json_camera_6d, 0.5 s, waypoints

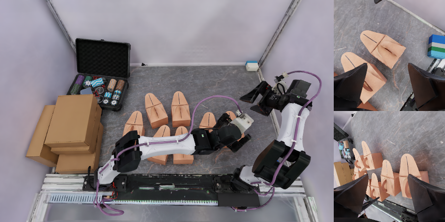R 369 -39 853, -39 -28 88, 74 47 48, 83. L 282 94 815, 70 -25 67, 62 69 -38, 84. Camera 952, -2 -50 -87
{"right": {"position": [0.369, -0.039, 0.853], "rotation": [0.543, -0.839, -0.023, 0.744, 0.468, 0.477], "gripper": 0.083}, "left": {"position": [0.282, 0.094, 0.815], "rotation": [0.367, -0.678, -0.637, 0.616, 0.690, -0.380], "gripper": 0.084}}

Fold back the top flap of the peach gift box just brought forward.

{"right": {"position": [0.368, -0.040, 0.850], "rotation": [0.530, -0.848, -0.014, 0.743, 0.456, 0.491], "gripper": 0.084}, "left": {"position": [0.275, 0.083, 0.795], "rotation": [0.347, -0.681, -0.645, 0.616, 0.684, -0.391], "gripper": 0.084}}
